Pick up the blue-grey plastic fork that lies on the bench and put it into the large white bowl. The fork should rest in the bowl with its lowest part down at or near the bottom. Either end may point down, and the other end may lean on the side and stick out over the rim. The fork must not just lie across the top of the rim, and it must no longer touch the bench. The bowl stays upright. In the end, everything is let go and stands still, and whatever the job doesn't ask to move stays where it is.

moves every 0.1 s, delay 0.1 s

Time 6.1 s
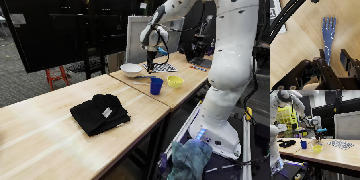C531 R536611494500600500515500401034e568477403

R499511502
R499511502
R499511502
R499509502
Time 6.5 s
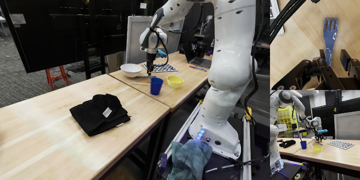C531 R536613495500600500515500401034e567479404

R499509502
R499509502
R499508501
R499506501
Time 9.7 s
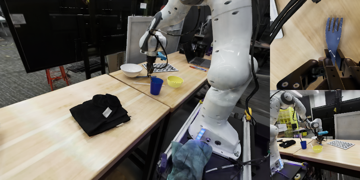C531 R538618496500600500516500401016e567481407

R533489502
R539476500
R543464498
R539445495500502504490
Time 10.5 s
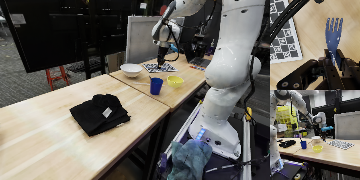C531 R555596504490599504507505400016e578473400

R456459478498508515490
R453473479497507514490
R467486481497506509490
R467490484497507509490
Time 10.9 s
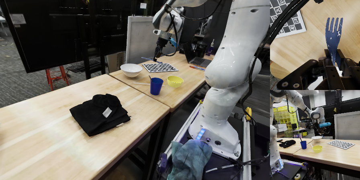C531 R543586502476597506501506400016e582469394

R464490486497508509490
R456488487498509511490
R466490489499507508490
R464491490500507509490
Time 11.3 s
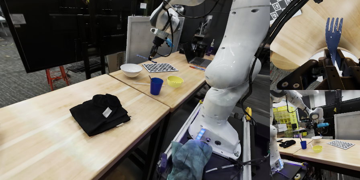C531 R531584499466594506494504400016e581469393

R462491491500508510490
R456492491500510511490
R467495491499507508490
R465497491499507508490
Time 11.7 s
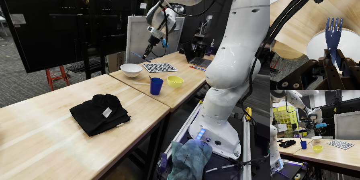C531 R519581499457590509487504401016e579469393

R463499493499508509490
R458500494500509510490
R468503494500507507490
R471504494500505505490
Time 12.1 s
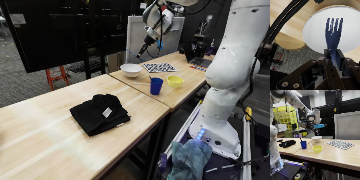C531 R508580498449585512479502402016e578470393

R475504495500504505490
R476502496500503504490
R477502497500502504490
R481501498500502503490
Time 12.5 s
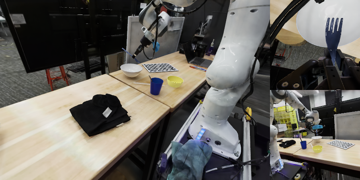C531 R502581497445583514476500403016e576470393

R483501500
R485501501
R485501502
R484501501
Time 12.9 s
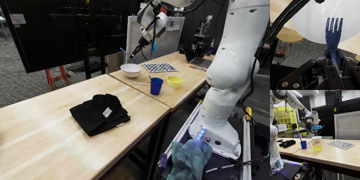C531 R498581496444581515475500403016e575471394

R484501501
R485501501
R488501501
R491500501
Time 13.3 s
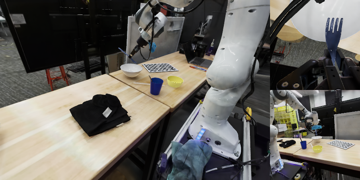C531 R495581496444581515476501403016e574471394

R493500501
R494500501
R494500501
R494501501
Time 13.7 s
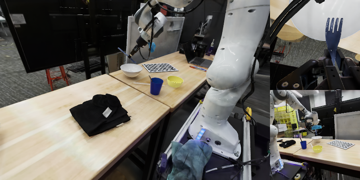C531 R495581496444581515476501403016e573471394

R495501501
R497501501
hold
hold
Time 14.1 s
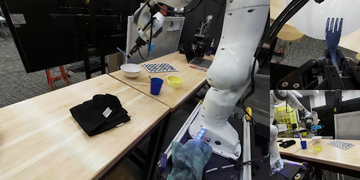C531 R493581496444581515474500403016e573472395

R502500501
hold
hold
hold
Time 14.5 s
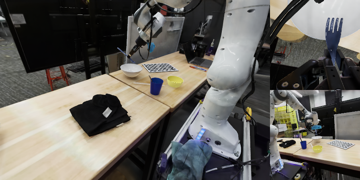C531 R493581497444581515474500403016e572472395

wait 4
R500511499
R499523499
R499537500501500501490
R499545501
R499537501
R499533501
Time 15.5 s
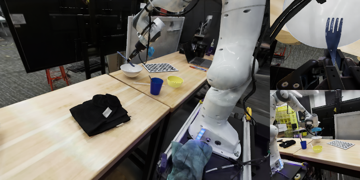C531 R493590496444581515473499404016e570474398

R499526503
R498522505
R499515505
R499513505
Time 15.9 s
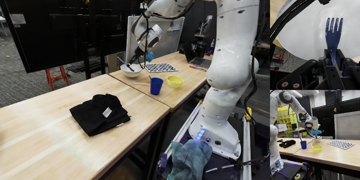C531 R493599495444582515474499404016e567477402

R499511505
R499511504
R499511504
R499509504
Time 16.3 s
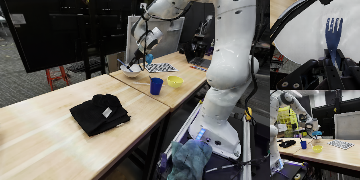C531 R493603495444582515474499404016e565479404

R499509504
R499508504
R499508504
R500505504
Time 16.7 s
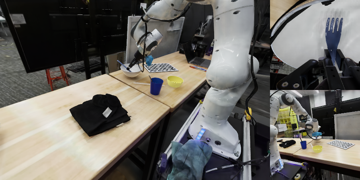C531 R493606496444582515474499404016e565480405

R500503504
R500501503
R499500503
R499500503
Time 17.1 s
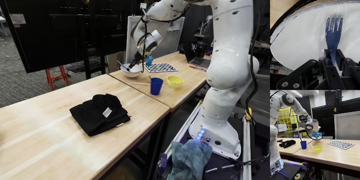C531 R493606496444581515474500404016e564481406

R500500503
hold
hold
hold
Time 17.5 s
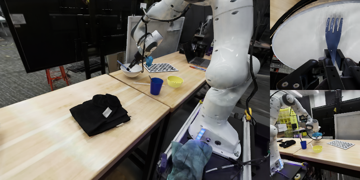C531 R493606497443581516474500403016e565481406

hold
R499500499500500500516
R500500499500500500516
R500500499500500500516
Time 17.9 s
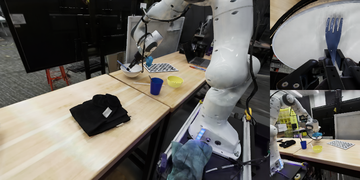C531 R493606497443581516474501403025e565481406

R500500499500500500507
R506493498
R511486496
R521473494
